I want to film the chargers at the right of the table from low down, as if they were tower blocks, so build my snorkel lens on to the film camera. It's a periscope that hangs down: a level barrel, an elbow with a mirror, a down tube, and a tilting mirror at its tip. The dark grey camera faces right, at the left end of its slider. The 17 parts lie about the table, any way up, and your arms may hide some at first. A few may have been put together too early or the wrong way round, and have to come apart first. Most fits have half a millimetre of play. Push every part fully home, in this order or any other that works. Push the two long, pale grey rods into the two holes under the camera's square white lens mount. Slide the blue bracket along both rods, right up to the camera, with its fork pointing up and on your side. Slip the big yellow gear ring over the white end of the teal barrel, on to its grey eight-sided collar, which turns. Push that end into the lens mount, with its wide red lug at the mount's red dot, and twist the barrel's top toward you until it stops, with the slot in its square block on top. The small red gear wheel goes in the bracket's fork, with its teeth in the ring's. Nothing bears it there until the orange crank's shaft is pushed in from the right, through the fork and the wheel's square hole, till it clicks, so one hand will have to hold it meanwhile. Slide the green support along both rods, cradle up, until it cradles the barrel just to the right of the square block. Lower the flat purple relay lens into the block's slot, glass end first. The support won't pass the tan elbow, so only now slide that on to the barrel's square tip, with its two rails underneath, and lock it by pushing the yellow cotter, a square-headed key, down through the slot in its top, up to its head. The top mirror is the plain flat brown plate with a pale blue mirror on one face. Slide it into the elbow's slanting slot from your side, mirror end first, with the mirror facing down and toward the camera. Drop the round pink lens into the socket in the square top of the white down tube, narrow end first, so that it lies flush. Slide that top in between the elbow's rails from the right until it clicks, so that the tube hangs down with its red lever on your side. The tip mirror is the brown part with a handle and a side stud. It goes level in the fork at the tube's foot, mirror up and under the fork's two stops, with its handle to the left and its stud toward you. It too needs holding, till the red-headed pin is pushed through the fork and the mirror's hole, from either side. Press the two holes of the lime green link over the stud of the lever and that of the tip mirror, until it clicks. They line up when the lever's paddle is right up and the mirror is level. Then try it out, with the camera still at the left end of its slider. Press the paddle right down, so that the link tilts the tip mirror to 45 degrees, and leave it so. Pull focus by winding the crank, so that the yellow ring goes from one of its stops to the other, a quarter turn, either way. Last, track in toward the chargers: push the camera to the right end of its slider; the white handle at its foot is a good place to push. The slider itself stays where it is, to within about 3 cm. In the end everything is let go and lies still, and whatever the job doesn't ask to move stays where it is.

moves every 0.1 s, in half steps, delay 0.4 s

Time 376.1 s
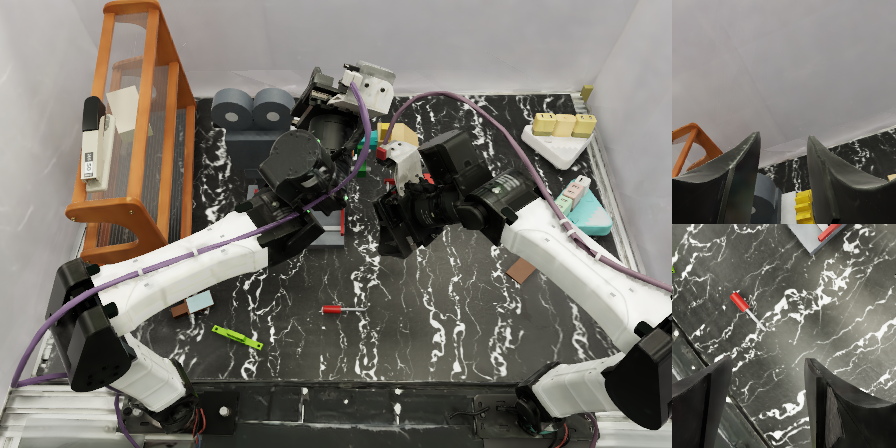C559 R516686356440573531565523572055 L493622386510475596592540501034

R443534498513486507500
R438542503515486506500
R425552494515480504500
R439544495512482503500
